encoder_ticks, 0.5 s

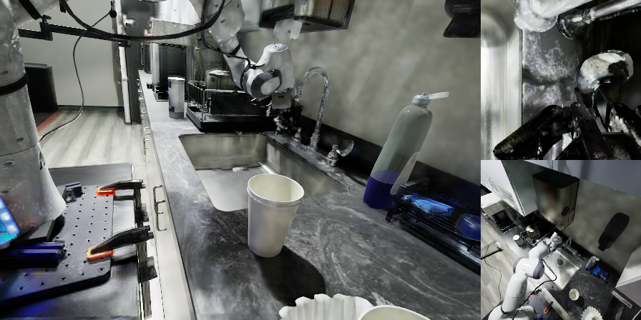R joints 23 52 -5 -83 19 168 89, 806 266 53, 51 22 -83, 85 0 52, 21. Camera 196 -485 291, 43 81 -39, 90 -42 11
2312,2641,1987,1102,2269,3961,3059,21

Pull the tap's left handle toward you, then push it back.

2306,2687,1980,1200,2272,3931,3083,21
